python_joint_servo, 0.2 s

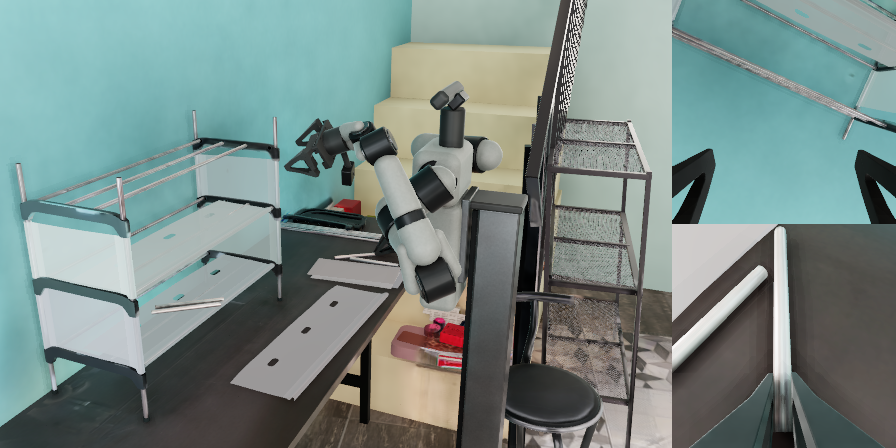R joints 5 43 27 -44 12 -27 -75, 350 -525 13, 67 48 -57, 59 -81 0, 10. L joints 38 64 126 -140 16 -49 -73, 276 269 564, 93 -2 -37, -14 91 -39, 89. Camera -382 1612 943, 36 -87 -34, -92 -38 0
right.servo_j([0.095, 0.746, 0.474, -0.772, 0.214, -0.477, -1.310])
right.gripper.move(0.010)
left.servo_j([0.665, 1.116, 2.195, -2.451, 0.285, -0.852, -1.279])
left.gripper.move(0.089)

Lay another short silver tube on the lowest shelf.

right.servo_j([0.107, 0.742, 0.475, -0.796, 0.213, -0.467, -1.304])
right.gripper.move(0.000)
